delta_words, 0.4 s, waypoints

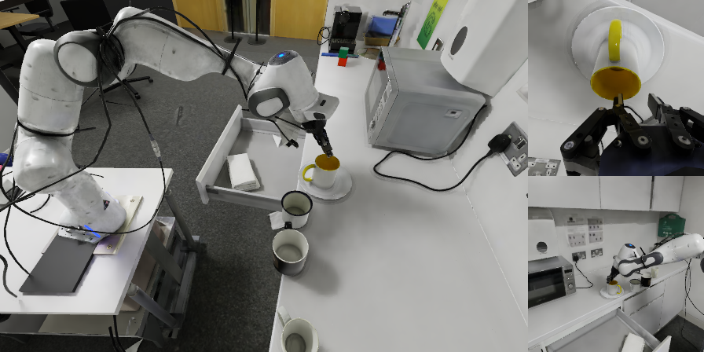R 212 505 582, 49 87 1, -13 5 99, 43. Camera 629, 0 74 68, 100 0 0

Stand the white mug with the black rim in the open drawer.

R left 69 up 33 near 156 tipaway 4 ccw 19 tipleft 9 close 1
